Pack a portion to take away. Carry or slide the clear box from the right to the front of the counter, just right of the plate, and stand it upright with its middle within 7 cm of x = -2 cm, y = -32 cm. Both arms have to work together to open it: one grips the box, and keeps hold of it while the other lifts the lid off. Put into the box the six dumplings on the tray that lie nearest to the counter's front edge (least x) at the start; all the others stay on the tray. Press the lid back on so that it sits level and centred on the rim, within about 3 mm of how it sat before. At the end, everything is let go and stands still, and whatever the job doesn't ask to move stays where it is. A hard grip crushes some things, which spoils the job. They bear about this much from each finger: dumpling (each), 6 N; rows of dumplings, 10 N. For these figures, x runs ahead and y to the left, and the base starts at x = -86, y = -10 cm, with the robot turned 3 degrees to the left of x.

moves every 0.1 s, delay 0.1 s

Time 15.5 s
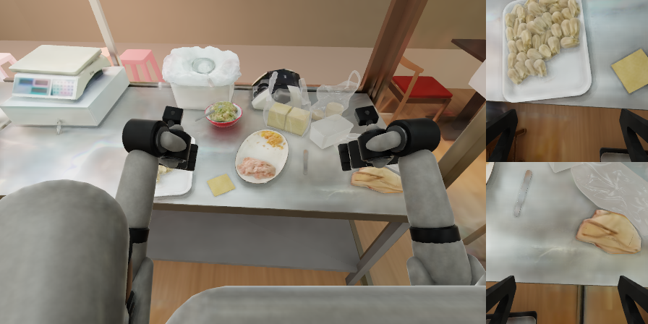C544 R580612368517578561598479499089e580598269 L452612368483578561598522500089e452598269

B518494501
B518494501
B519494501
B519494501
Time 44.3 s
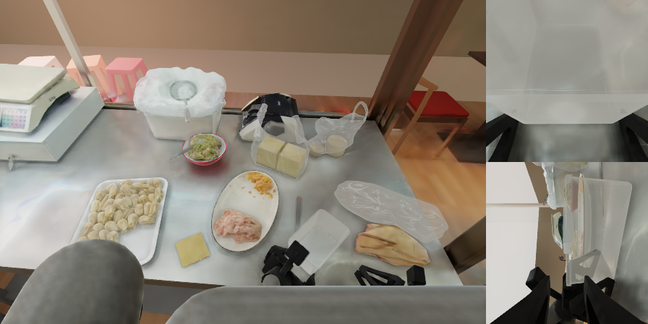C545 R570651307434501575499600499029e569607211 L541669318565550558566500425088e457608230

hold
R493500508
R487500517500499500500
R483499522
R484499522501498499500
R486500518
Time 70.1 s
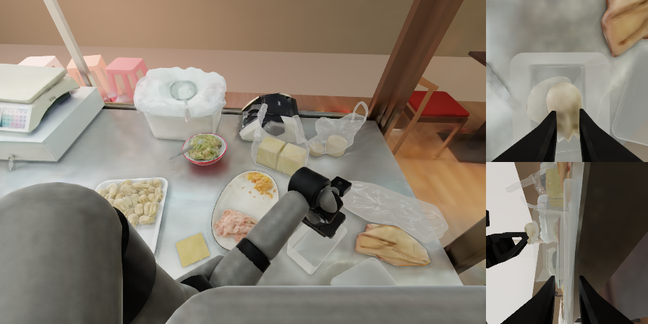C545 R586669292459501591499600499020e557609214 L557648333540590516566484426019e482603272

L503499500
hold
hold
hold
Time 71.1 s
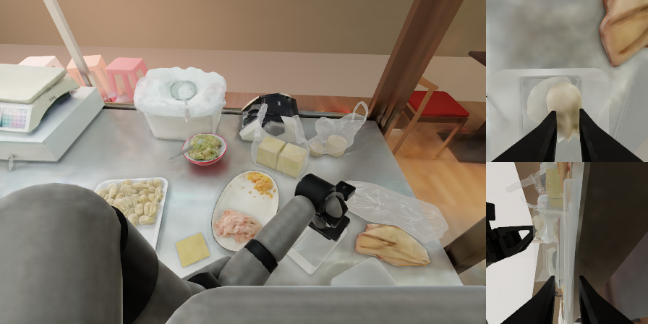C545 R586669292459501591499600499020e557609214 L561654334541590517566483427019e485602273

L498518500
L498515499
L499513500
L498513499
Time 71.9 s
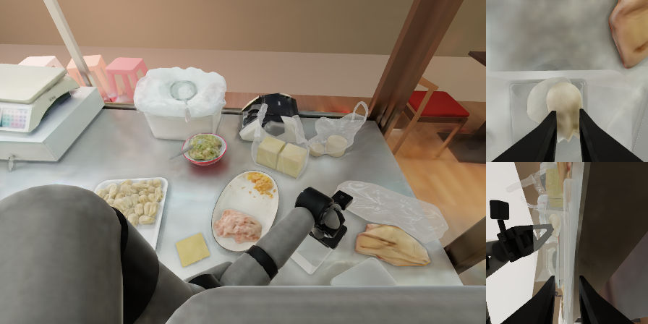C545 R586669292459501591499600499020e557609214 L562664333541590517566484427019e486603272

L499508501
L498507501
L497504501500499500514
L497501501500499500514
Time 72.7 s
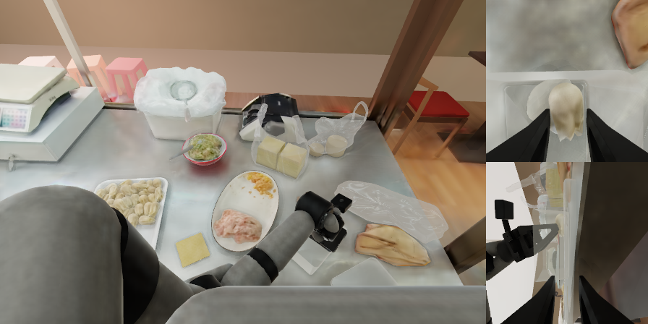C545 R586669292459501591499600499020e557609214 L563666333541590517566484427031e486603272

hold
hold
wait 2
L498488501
L497477503
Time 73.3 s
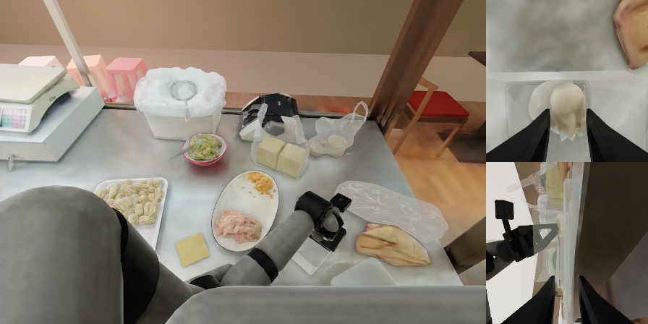C545 R586669292459501591499600499020e557609214 L563665333541589518567484427031e486603272

L496472503
L496473502
L495470502
L496468502
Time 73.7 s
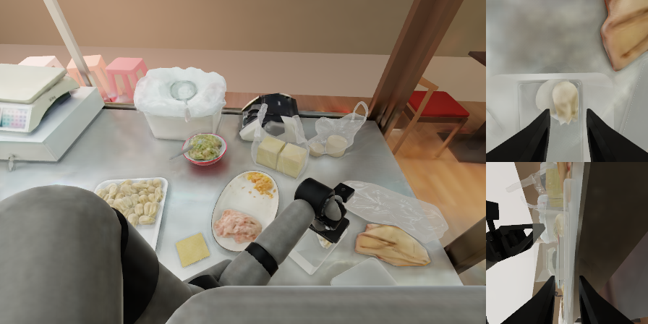C545 R586669292459501591499600499020e557609214 L562655334542589517567483427031e485603272

L486473504502497501500
L475480505504495501500
L466492506505494501500
L461505501504494502500
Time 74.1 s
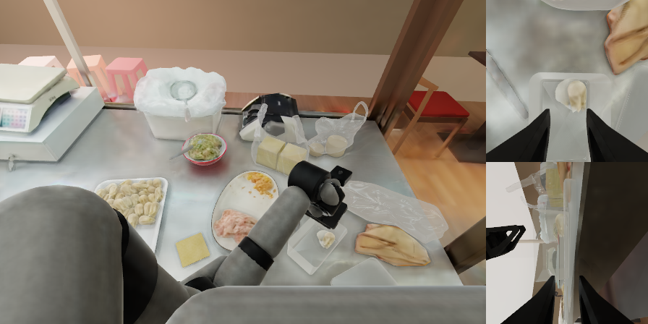C545 R586669292459501591499600499020e557609214 L556643338542588524570486430031e483604271

L473506500502496502500
L475502503503495501500
L470500506505494500500
L474502505504495501500
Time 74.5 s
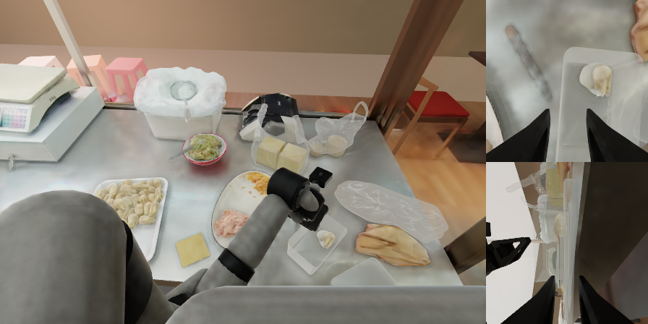C545 R586669292459501591499600499020e557609214 L544643339539587531575490434031e476606266

L473505501503496502500
L469500504505494500500
L473500505504495501500
L475504501503496502500
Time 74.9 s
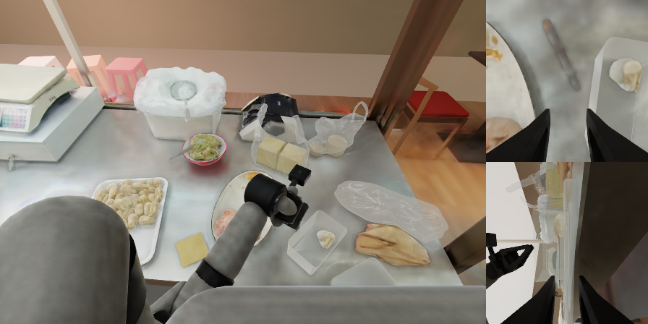C545 R586669292459501591499600499020e557609214 L532644341537584539580493440031e469608260

L469501505505494501500
L473501505505495501500
L474504502504495501500
L470501504505494500500
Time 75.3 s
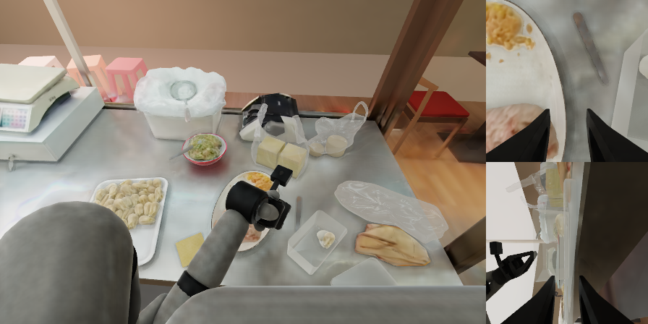C545 R586669292459501591499600499020e557609214 L523644343534582546583497445031e464609255

L474501504503495501500
L476502501502496501500
L470501503502494500500
L477501502501496501500
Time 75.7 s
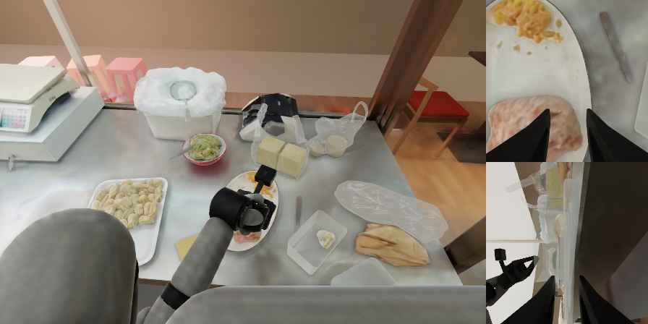C545 R586669292459501591499600499020e557609214 L511644345529579554588501452031e460609251

L482502499499497500500
L477500501499495499500
L465502504498492500500
L468503501498493500500
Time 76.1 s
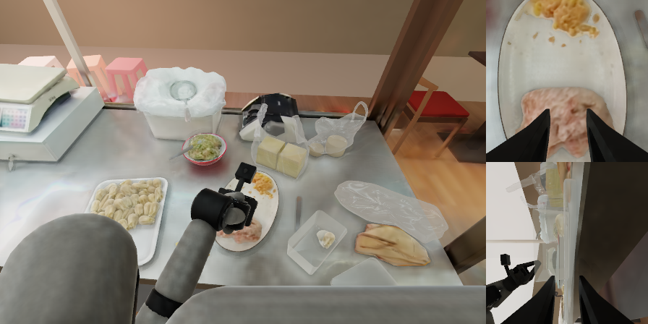C545 R586669292459501591499600499020e557609214 L497644348522579557592502461031e458609247

L469502500498493500500
L469502500497493500500
L468503500497493500500
L469502501498493499500
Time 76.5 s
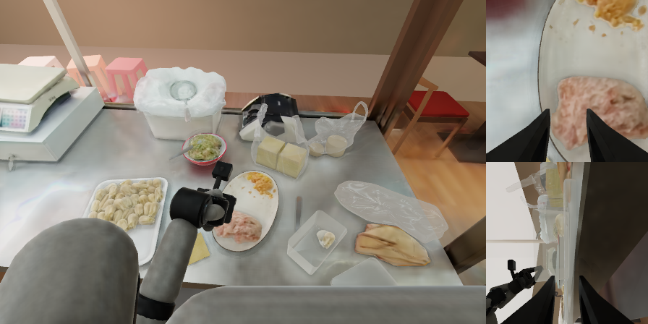C545 R586669292459501591499600499020e557609214 L485644349516580557596502470031e457610245

L469502499498493499500
L469502497498493499500
L469502496497493499492
L469503495497493499492
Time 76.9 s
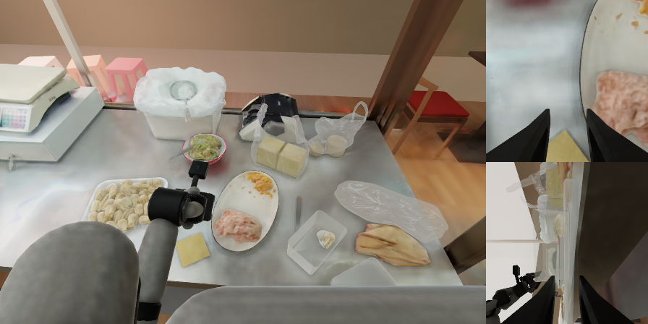C545 R586669292459501591499600499020e557609214 L470645349509581558598502481030e456610244

L469503495497492499494
L470504493497491499500e496499498
L471503492496491498500e496499499
L467504492496491499500
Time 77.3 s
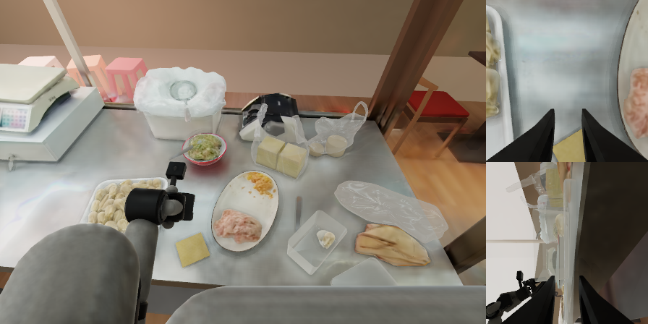C545 R586669292459501591499600499020e557609214 L457645348504583556600500493023e455610243

L466504490496490500500
L470505489496491499500
L472506488496491498500
L470505488496491498500
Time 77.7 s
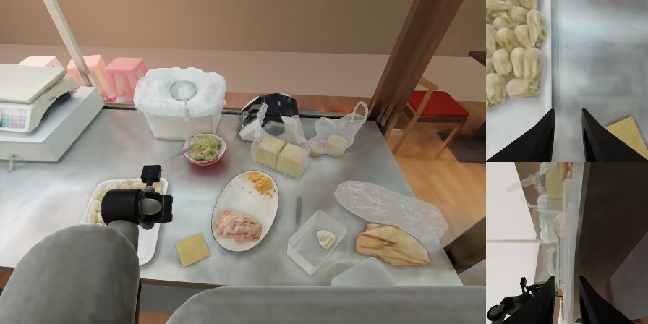C545 R586669292459501591499600499020e557609214 L441645344495585553600502507023e455610243

L471505488497491498500
L471505489497491498500
L472505489497491497500
L471504489496491497500e494497504
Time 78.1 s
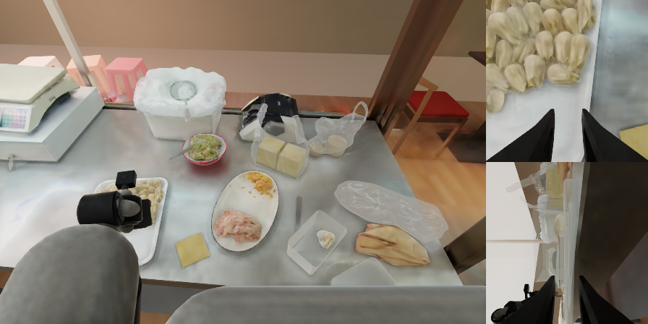C545 R586669292459501591499600499020e557609214 L426648338488587547597501523023e455610243

L471503490497491498500e492496505
L468501491497491500500
L467501490497491500500
L467501491497491499500
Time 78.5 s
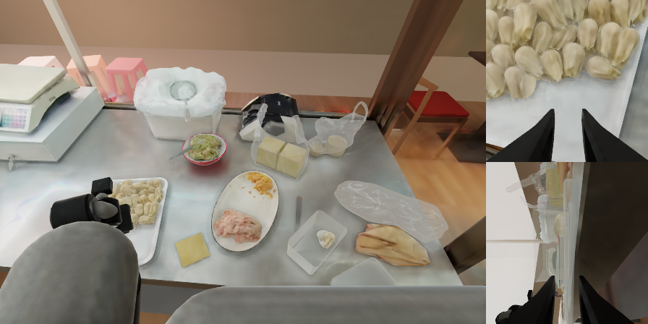C545 R586669292459501591499600499020e557609214 L415649335485589543594500534023e453609244

L470506494497491499500
L473510496497491499500
L484506499498494499500
L488508504
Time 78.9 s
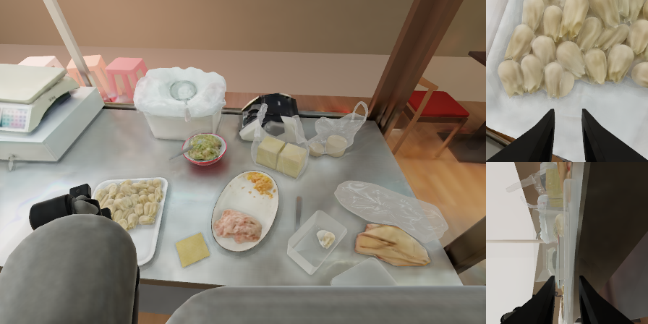C545 R586669292459501591499600499020e557609214 L403652331481591537589500545023e452608248

L492512507
L492515505
L498508504
L500505506
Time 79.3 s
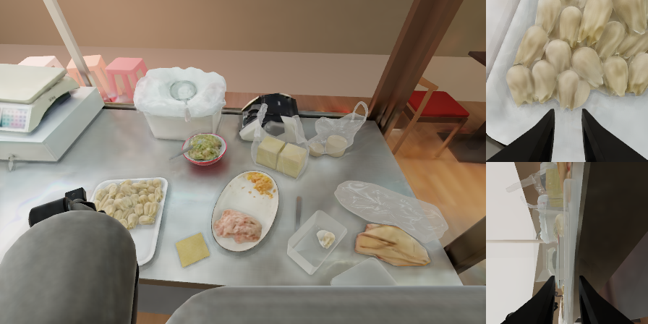C545 R586669292459501591499600499020e557609214 L399657332480591536588501548023e451607250

L499506507
L500508506
L501507505
L501506506
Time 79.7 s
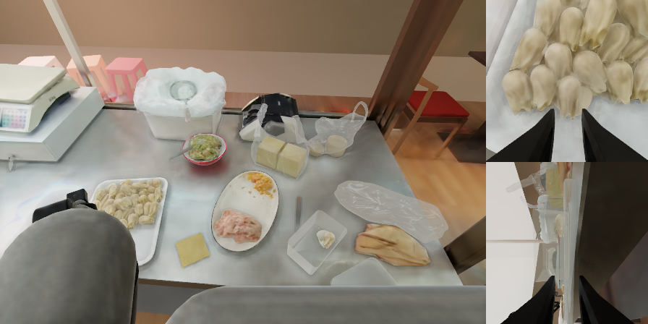C545 R586669292459501591499600499020e557609214 L398659333480591536588501548023e450607251

L501506506
L500506505
L501503504
L502500504
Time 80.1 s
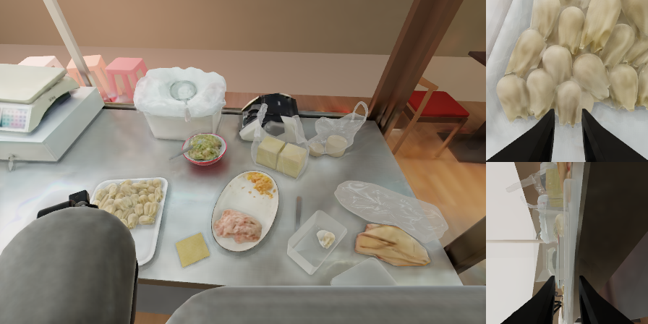C545 R586669292459501591499600499020e557609214 L398662334480591537588501548023e450606252

L502499504
L502500503
L502500502
L502500502
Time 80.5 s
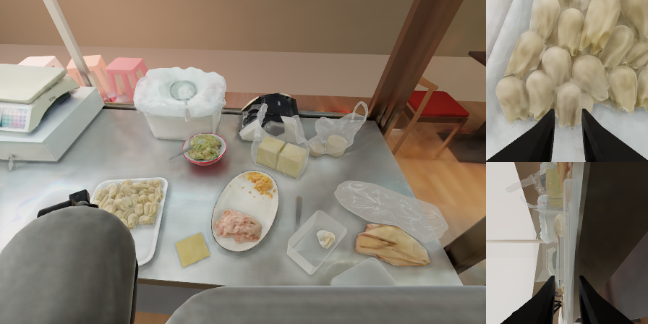C545 R586669292459501591499600499020e557609214 L398662335480591537588500547023e450606252

L502500502
hold
hold
hold
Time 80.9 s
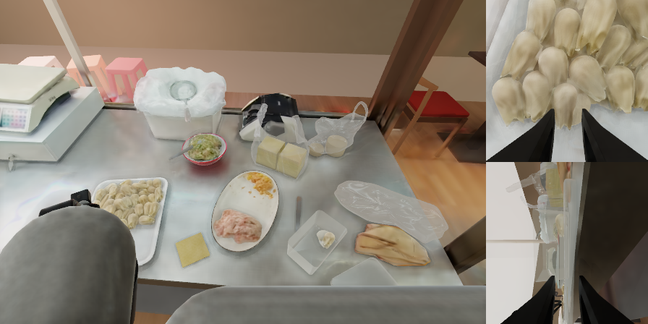C545 R586669292459501591499600499020e557609214 L398662335480591537588500547023e449606252

hold
L498502502500505500500
L497506504500509500500
L495509503500506501500
L496511503
L499510503
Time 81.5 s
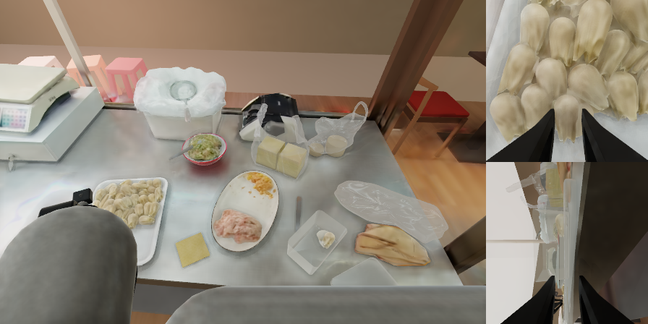C545 R586669292459501591499600499020e557609214 L397666337482591538592501540023e445604251

L499506504
L499501503
hold
hold
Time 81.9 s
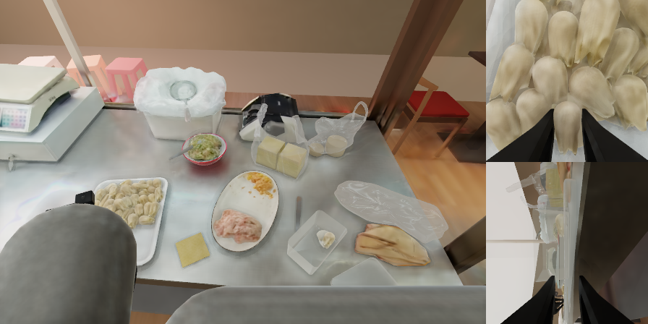C545 R586669292459501591499600499020e557609214 L396667338482591539592501540023e445604252

hold
L501500500500500500491
L501500500500500500491
L501500500500500500495
hold
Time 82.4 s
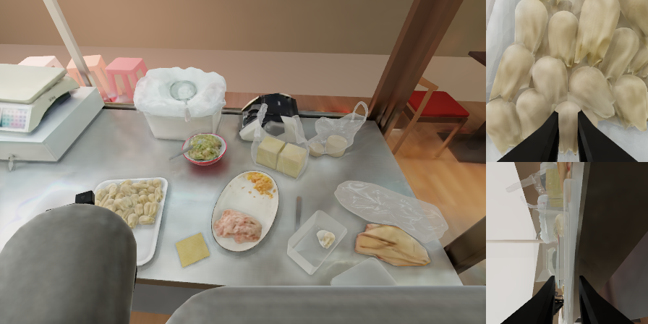C545 R586669292459501591499600499020e557609214 L396667338482591538592501540015e445604252

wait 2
L500491500
L500482500
L499476499
L497475498
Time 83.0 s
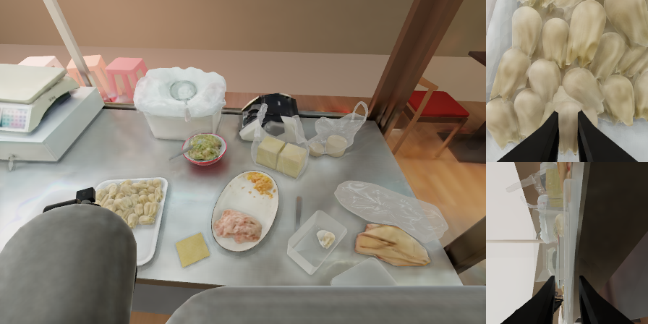C545 R586669292459501591499600499020e557609214 L398662339483590539592501539015e445604252

L498485499
L497494499
L497498497
L497499497
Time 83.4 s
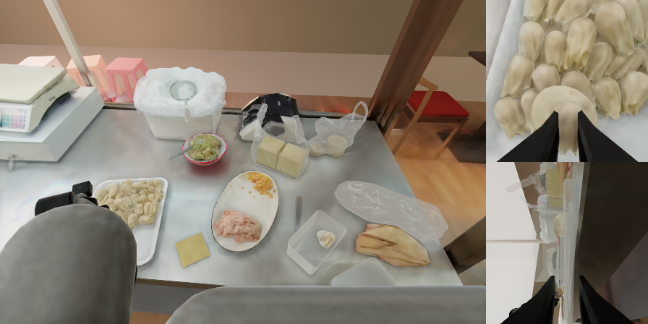C545 R586669292459501591499600499020e557609214 L398658339483590540592500539015e445604252

L497499497
L497498498
L497498498
L498499499
L498500499
hold
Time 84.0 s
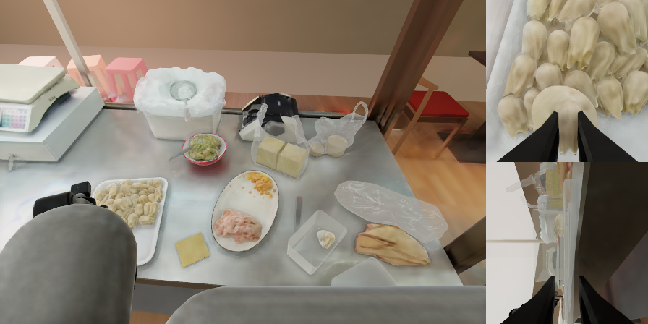C545 R586669292459501591499600499020e557609214 L397658339483590539592500539015e445604252

hold
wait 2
L511491502
L523482503
L534481507501503499500
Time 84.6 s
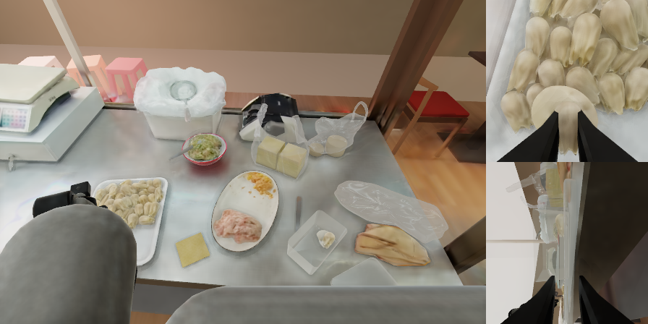C545 R586669292459501591499600499020e557609214 L399656338482591538592502539015e445604252

L536488507502505499500
L538495506502507500500
L541500504502509499500
L540500504502510499500
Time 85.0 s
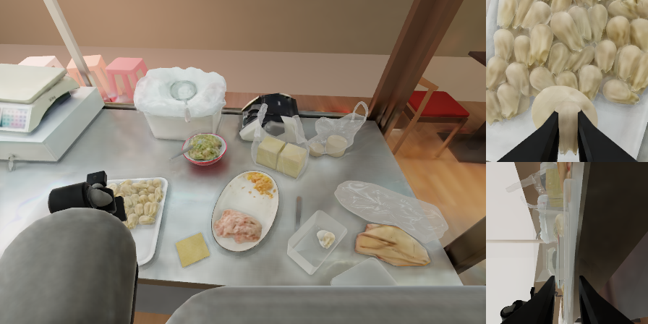C545 R586669292459501591499600499020e557609214 L412650342484589542594501533015e450607251

L538499505503510500500
L539499506503509500500
L537498506503509500500
L537497507503509500500
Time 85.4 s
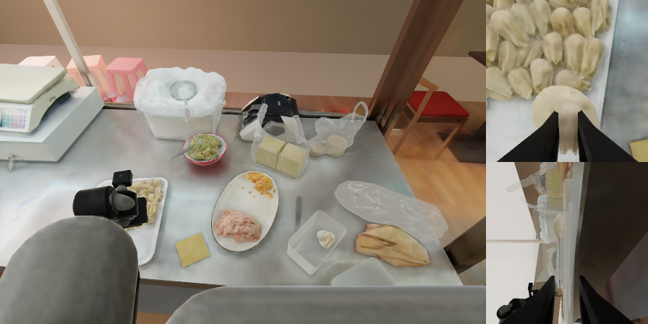C545 R586669292459501591499600499020e557609214 L427650343490588546598500520015e452608247

L537497507504510500500
L536497506504509501500
L535497505503509501500
L536497505503509501500
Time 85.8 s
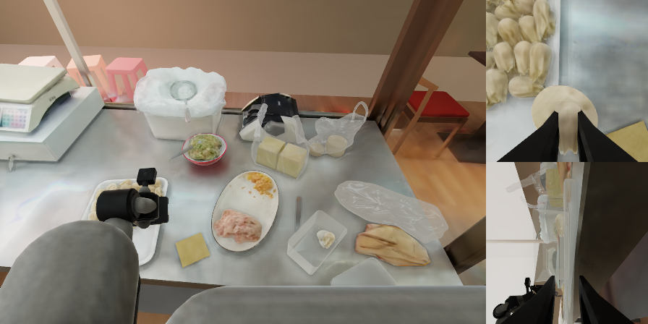C545 R586669292459501591499600499020e557609214 L444650346498586551600499506015e453609244

L535496505504509501500
L535496504504510501500
L535496503503510501500
L535496502502509501500
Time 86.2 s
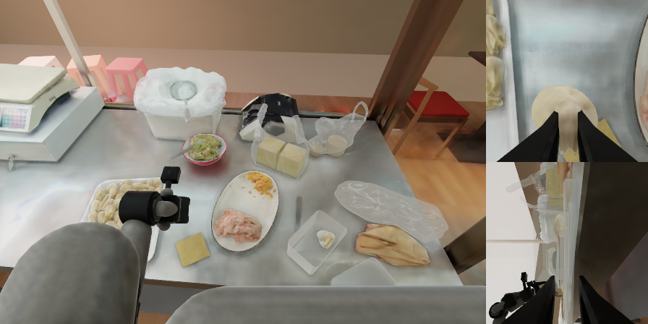C545 R586669292459501591499600499020e557609214 L458649347505584554600499492015e453609243

L536495503502508501500
L536494503502508501500
L536492503502508501500
L535492502501508500500
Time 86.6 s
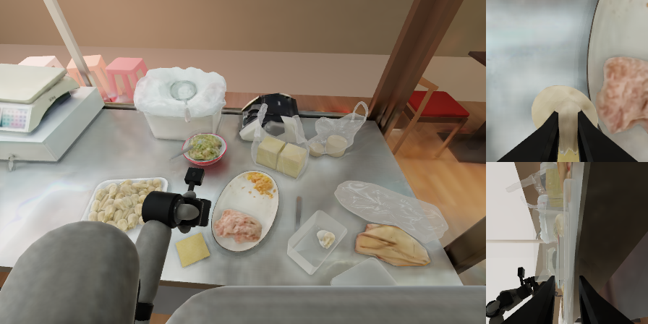C545 R586669292459501591499600499020e557609214 L471649346510584553598500482015e453609244

L535494501500508500500
L535494500500508501500
L536495499500508501500
L536495499500508500500e512501508
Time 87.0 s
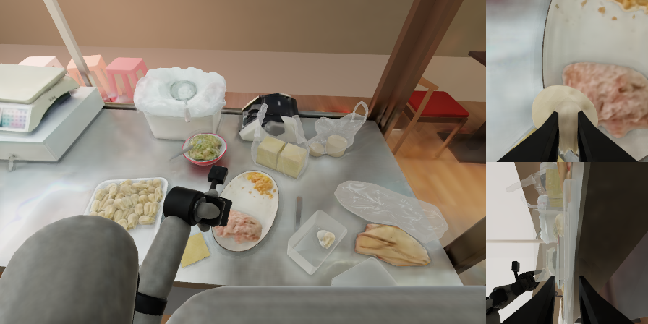C545 R586669292459501591499600499020e557609214 L485647346515584552596500471015e455609247

L536495499500508500500e513501508
L539495498500509499500
L539495498500509499500
L536495498500508500500
